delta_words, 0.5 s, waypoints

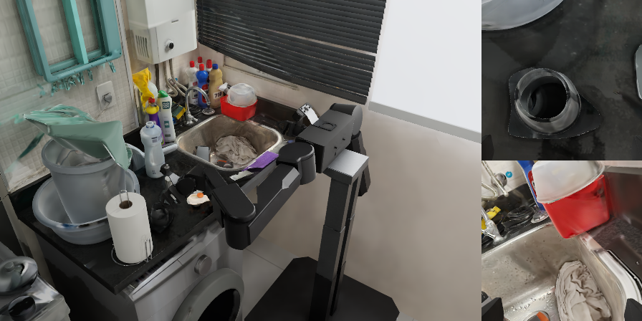R 207 1012 1789, -63 7 78, 73 39 56, 70. L -257 980 1183, -62 75 23, 41 6 91, 83. Camera 1097, 0 56 83, 100 0 0

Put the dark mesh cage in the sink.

R tipaway 0 open 1 L left 46 down 49 near 3 tipnear 1 ccw 5 tipright 4 open 1
